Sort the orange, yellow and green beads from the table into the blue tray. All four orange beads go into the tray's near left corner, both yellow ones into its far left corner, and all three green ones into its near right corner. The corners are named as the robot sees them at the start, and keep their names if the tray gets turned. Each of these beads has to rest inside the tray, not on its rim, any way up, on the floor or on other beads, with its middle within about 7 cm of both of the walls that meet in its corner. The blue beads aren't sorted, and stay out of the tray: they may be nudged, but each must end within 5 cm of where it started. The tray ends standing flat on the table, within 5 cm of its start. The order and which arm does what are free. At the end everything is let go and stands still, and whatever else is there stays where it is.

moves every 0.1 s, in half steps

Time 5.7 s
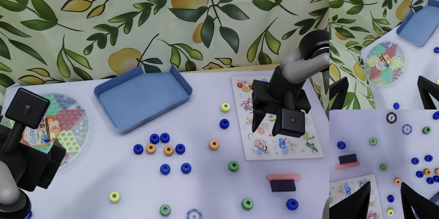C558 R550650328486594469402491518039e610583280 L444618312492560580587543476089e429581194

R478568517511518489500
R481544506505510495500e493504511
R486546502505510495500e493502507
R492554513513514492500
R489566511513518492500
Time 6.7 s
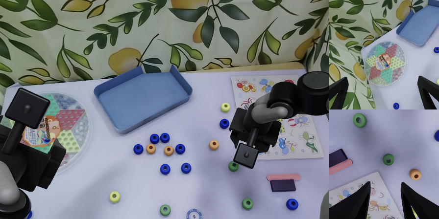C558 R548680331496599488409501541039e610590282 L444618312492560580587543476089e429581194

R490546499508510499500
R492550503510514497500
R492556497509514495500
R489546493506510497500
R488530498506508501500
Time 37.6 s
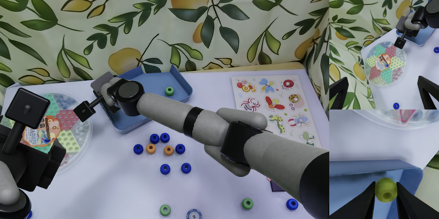C558 R458701383477590538439456566026e537629311 L444618312492560580587543476089e429581194

R496512499
R492508499
R490508499
R492508499
R494508501
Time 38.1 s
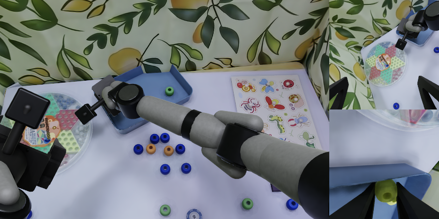C558 R458704383477590538439456566026e535630310 L444618312492560580587543476089e429581194

R494504501
R494500499
R492496499
R492496501
R494496501502498502514
R494496501502498502508
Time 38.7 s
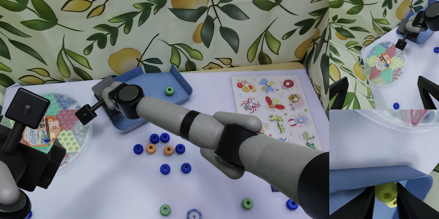C558 R457705383476589538439456565026e535630310 L444618312492560580587543476089e429581194

R498500500502500500507
hold
hold
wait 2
R504482497
R507464491
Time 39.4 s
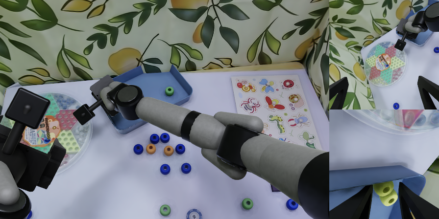C558 R456703383475588539439454564034e535630310 L444618312492560580587543476089e429581194

R514460486
R525462491
R541458479493502495506
R554446471489504493506
R572462473489504491500
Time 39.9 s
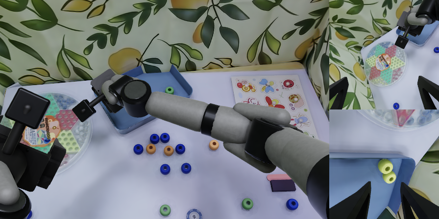C558 R461689376475590536438457566038e549628312 L444618312492560580587543476089e429581194

R582484476489504491500
R584500474487504490500
R586508473487504490500
R582502474489504491500
R582504474489504491500
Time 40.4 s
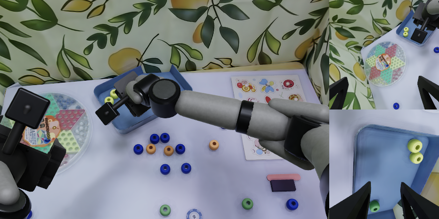C558 R479687369481594529437466570038e566624312 L444618312492560580587543476089e429581194

R584506474487504490500
R584506472487504492500
R582506472489504493500
R582508472487504490500
R582506470487504490500
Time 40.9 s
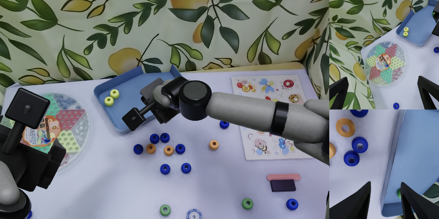C558 R496687363486597521438475574038e580619308 L444618312492560580587543476089e429581194

R580502472489504491500
R580504470487504490500
R581506468487504490500
R578504470487502492500
R579506468487500492500
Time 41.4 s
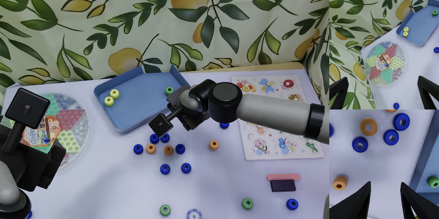C558 R514688356491599512438485577038e591613303 L444618312492560580587543476089e429581194

R578506470487502490500
R578506470489504491500
R568516470489502493500
R558528473489502493500
R545528479491502495500
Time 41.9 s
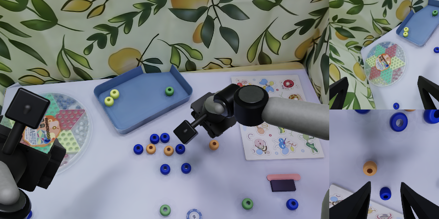C558 R528690351497600506439493579038e599608297 L444618312492560580587543476089e429581194

R537526480490500497500
R530520486492500497500
R519520490
R509522493
R507524493496502498500
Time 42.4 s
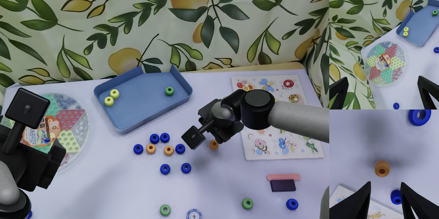C558 R534695348499600502440498580038e600608296 L444618312492560580587543476089e429581194

R505520493
R501516496
R504514499
R506516499498500500500
R504514497
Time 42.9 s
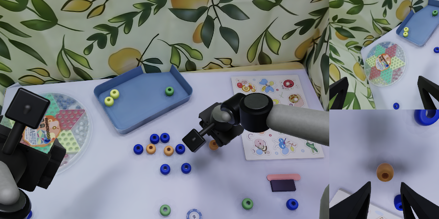C558 R535698348500600501440499580038e600610296 L444618312492560580587543476089e429581194

R500510498
R498504500
hold
hold
hold
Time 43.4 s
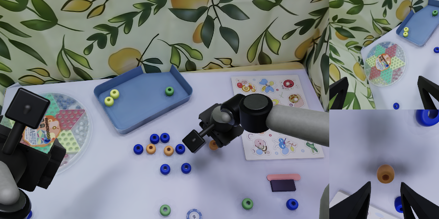C558 R535699348500600500440500580038e600611296 L444618312492560580587543476089e429581194

R500506498
R500510498
R500514498
R500516498
R498514498
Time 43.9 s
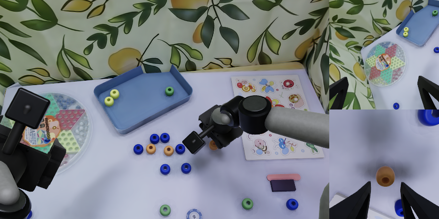C558 R535701348500600500440499580038e599612296 L444618312492560580587543476089e429581194

R498510498
R498510498
R500512498
R500516498
R499516496
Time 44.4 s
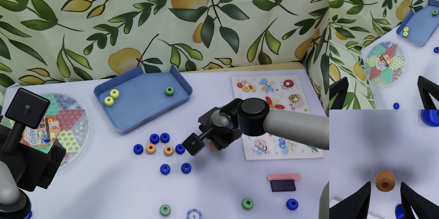C558 R535704348500600501440499580038e599613296 L444618312492560580587543476089e429581194

R499514496
R498512498
R500514500
R500514498
R500508498
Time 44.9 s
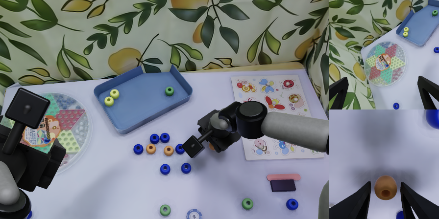C558 R535707348500600500440500580038e598615296 L444618312492560580587543476089e429581194

R500504498
hold
R500502500498500498479
R500502498498500498479
R500500500500500500489
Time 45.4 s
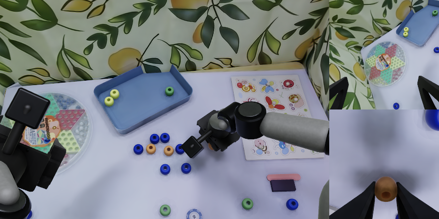C558 R534707348500600500440500580026e598616297 L444618312492560580587543476089e429581194

R502500498498500500492
R502500498498500500492
R500500498500500500492
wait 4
R500470500
R500438500
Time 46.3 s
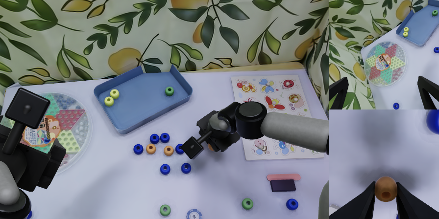C558 R534705346500600499439500579026e598615297 L444618312492560580587543476089e429581194

R476414511498504500490
R455410523496506499490
R430438525496504501490
R417466522498500504490
R419486516496502503490
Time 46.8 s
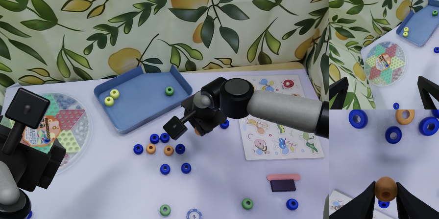C558 R522691351500600496441503581026e592612302 L444618312492560580587543476089e429581194

R452492510
R450494514498502502490
R441496521496504499490
R420494524496502501490
R442490515e455496525
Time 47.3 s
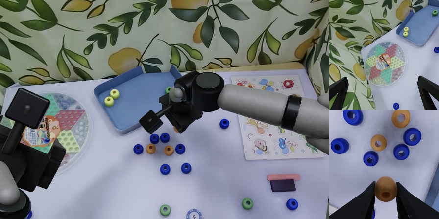C558 R508691353499600491442507581026e581616308 L444618312492560580587543476089e429581194

R448490516500502502490e455490523
R443494523498504502490
R419496520
R438492508
R444494509498500502490
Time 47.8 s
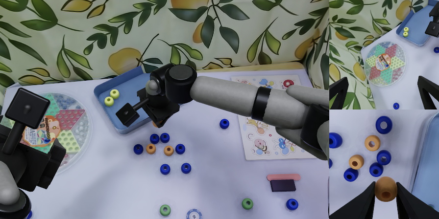C558 R495690357498599489443508582026e568617313 L444618312492560580587543476089e429581194

R441498519496504499490e433490518
R423496521496504501490e417488518
R436488508
R438494508499498504490
R435502518498502504490
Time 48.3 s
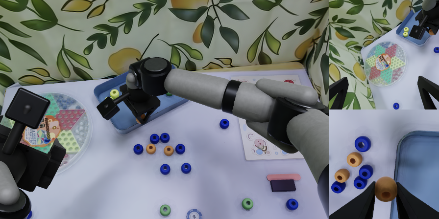C558 R483691361498599486446511584026e554616316 L444618312492560580587543476089e429581194

R421504520496502503490
R439500502e434488500
R458518497e448492497
R473534507500500502490
R475540509
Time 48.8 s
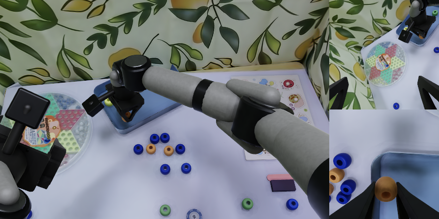C558 R473696364498599483447513584026e539616315 L444618312492560580587543476089e429581194

R471532502
R472516498499498504490
R482514500
R490516503
R494518501
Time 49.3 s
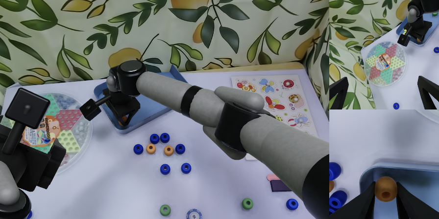C558 R470701364497598483447513584026e533618314 L444618312492560580587543476089e429581194

R492514499
R492510501e484496496
R494510503e482494498
R494508501
R490504501
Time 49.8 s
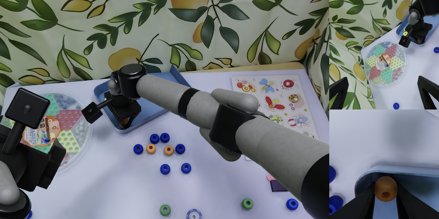C558 R470705364497598482447514584026e531618313 L444618312492560580587543476089e429581194

R490502501
R494502501
R494500503
R494500503
R494498501502500500514
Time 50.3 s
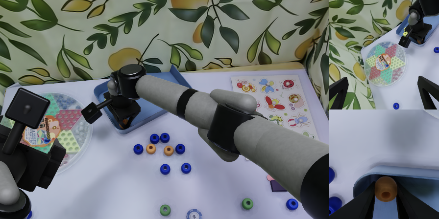C558 R470706364497598483447513584026e530618313 L444618312492560580587543476089e429581194

R492498501502500500508
R494498501500500502505
hold
R504502501
hold
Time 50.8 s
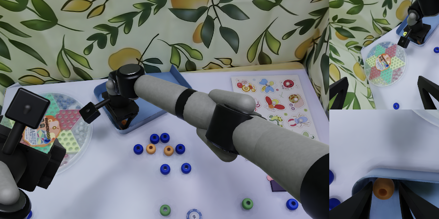C558 R469705364496598483446513583034e529618313 L444618312492560580587543476089e429581194

hold
R503472506
R503442510
R517420494502502496500
R530416473506504497500
R542452451504504497506
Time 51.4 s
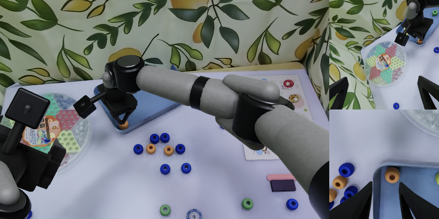C558 R468692361495599485446510584034e539613316 L444618312492560580587543476089e429581194

R553484448505506495506
R549498444502504496500
R540496439502502498500
R538494442504504497500
R538500438504504497500
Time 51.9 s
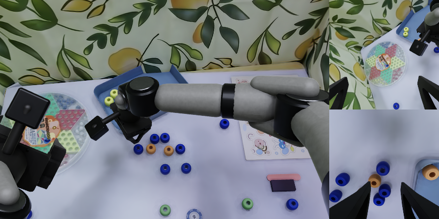C558 R479689344498599489449508585039e557611316 L444618312492560580587543476089e429581194

R536500436504504499500
R538498436504504499500
R538500438504504497500
R536500438
R536500436502504498500
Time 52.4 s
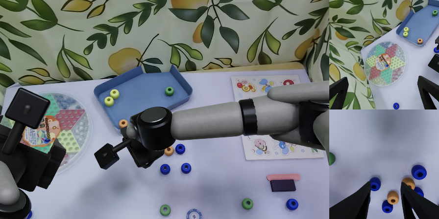C558 R487689328498600493450505587039e566610314 L444618312492560580587543476089e429581194

R536500436504504499500
R537502434504504499500
R535504432502504498500
R535504434502504496500e517502492
R532512441e513508492
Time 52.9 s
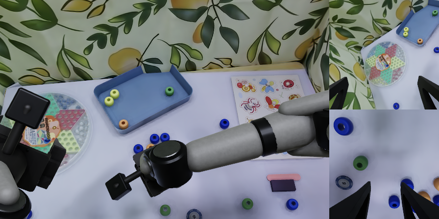C558 R495690312500600497453502588039e571612312 L444618312492560580587543476089e429581194

R527518449502502498500
R523520459
R519518464502502498500
R513510477
R508514487
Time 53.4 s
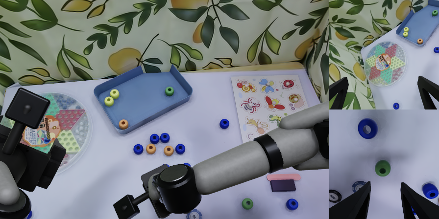C558 R499694303500600499454501589039e573616310 L444618312492560580587543476089e429581194

R505516493
R507516495
R504514497
R504514499
R504514499502502500500
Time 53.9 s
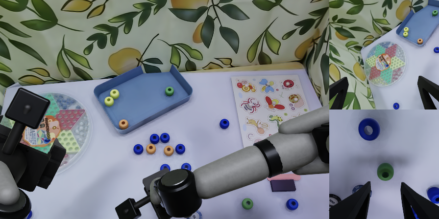C558 R500697302500600499454501589039e573618309 L444618312492560580587543476089e429581194

R502514496e494500501
R503512494e494496503
R502506496
R494500499
hold
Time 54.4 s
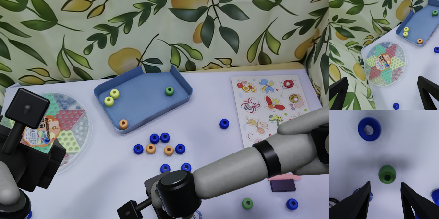C558 R501699302500600500455501590039e573619309 L444618312492560580587543476089e429581194

hold
hold
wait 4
R500504500
R500508502
R500512502
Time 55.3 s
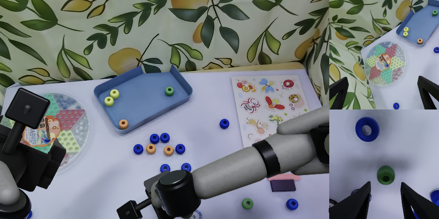C558 R501700302500600500455500589039e572619309 L444618312492560580587543476089e429581194

R500512500
R498512498
R498512498
R498512498
R500514498
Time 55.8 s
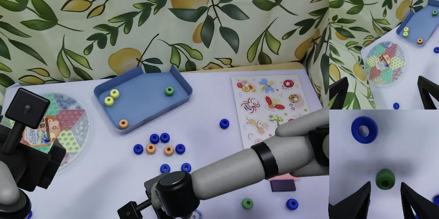C558 R501703302501600500455501589039e572620309 L444618312492560580587543476089e429581194

R500514498e494500503
R498514498e492500503
R501512496
R498510500
R500512498
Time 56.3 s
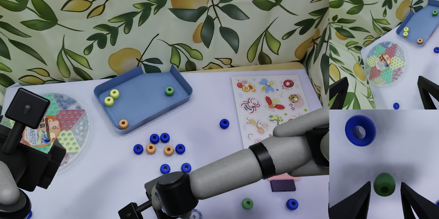C558 R501706303501600500455500589039e571620309 L444618312492560580587543476089e429581194

R499510496
R498506498
hold
R498500498500500500479
R498500498500500500479
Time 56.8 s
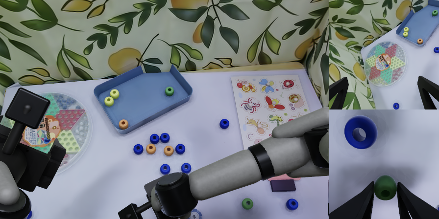C558 R500707302501600500455501589028e571621309 L444618312492560580587543476089e429581194

R500500498500500500488
R502500500500500500493
R502500500500500500493
R502500498500500500493
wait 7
R500468502500500498475
R500436502
